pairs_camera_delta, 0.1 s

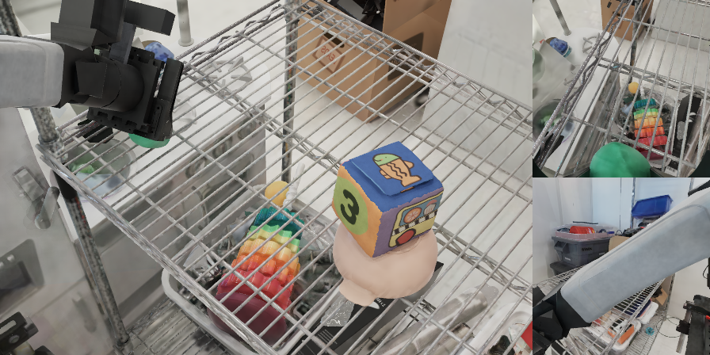R -159 -67 828, 27 -2 96, 92 30 -25, 54. Camera 605, 0 -66 -75

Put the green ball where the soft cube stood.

position x=+3 y=-24 z=-20 rotation rx=+2.6 ry=+0.6 rz=-0.5 grip=-6
